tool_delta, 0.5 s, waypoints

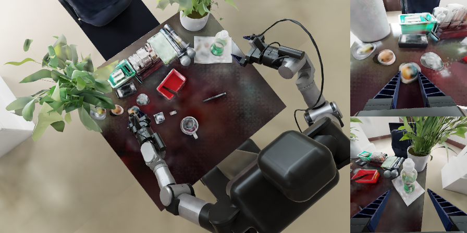R 305 1210 441, -69 53 49, 58 0 81, 103. L -221 1406 139, -42 52 74, 87 0 50, 47. Camera 1415, 0 100 8, 100 0 0

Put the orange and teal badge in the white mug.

R500500500500500500501 L513510482499496500484
